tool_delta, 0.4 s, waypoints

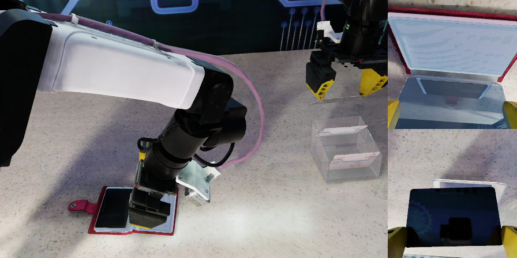R 264 352 494, -3 100 -5, 99 4 14, 84. L -106 442 345, -50 87 6, -2 6 -100, 92. Camera 495, -2 66 75, 100 4 0

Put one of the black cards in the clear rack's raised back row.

R483516503497488507497 L493497501504478501498
